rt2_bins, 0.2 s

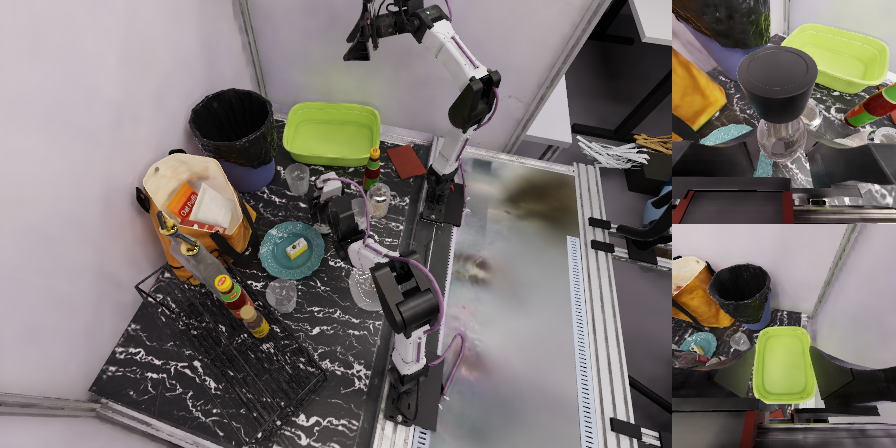R 378 -472 404, 95 18 -26, 18 -98 -1, 86. L 352 -92 143, 64 -73 -24, -76 -66 1, 60. Camera 142 451 972, 15 -49 -86, -96 -28 0

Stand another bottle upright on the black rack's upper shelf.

0 128 128 128 128 128 128 0 128 129 141 129 129 127 195
